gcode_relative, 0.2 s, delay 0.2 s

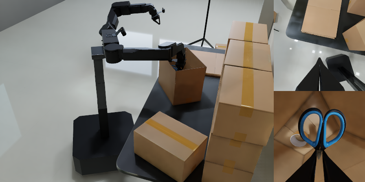R 672 -106 179, 12 9 -99, 56 82 14, 15. L 600 398 405, 48 -12 -87, -25 -97 0, 0. Base. Camera -27 -1955 1297, 14 81 -56, 98 -17 0

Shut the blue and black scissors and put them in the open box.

T1 G91 G1 X0.7 Y-2.3 Z-14.3 A-2.1 B1.8 C0.4 S0.0
